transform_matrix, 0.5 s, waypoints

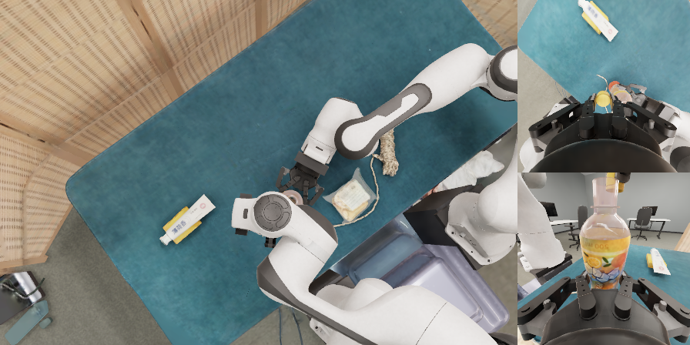R 334 201 115, -45 84 -30, 88 47 -1, 52. L 319 271 275, -4 -1 -100, 76 -65 -2, 28. Camera 318 311 1444, 10 -7 -99, -55 -83 0
right matrix: -0.136 0.883 -0.449 0.334 0.272 0.469 0.841 0.201 0.953 -0.008 -0.304 0.115; gripper: 0.052
left matrix: 0.649 0.760 -0.040 0.319 0.760 -0.649 -0.012 0.271 -0.035 -0.022 -0.999 0.275; gripper: 0.028

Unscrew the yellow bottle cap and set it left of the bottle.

right matrix: -0.136 0.885 -0.445 0.299 0.272 0.465 0.842 0.217 0.953 -0.006 -0.304 0.115; gripper: 0.012
left matrix: 0.460 0.885 -0.074 0.297 0.886 -0.463 -0.025 0.364 -0.056 -0.054 -0.997 0.233; gripper: 0.000
